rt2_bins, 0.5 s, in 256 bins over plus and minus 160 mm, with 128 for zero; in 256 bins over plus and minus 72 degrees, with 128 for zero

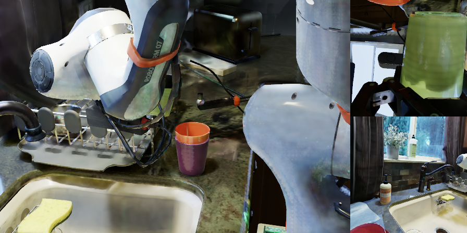R 353 334 206, 89 -34 -30, 33 94 -8, 77. Camera -595 68 545, 89 23 -40, 25 -97 0

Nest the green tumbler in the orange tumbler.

0 122 95 119 126 110 126 149
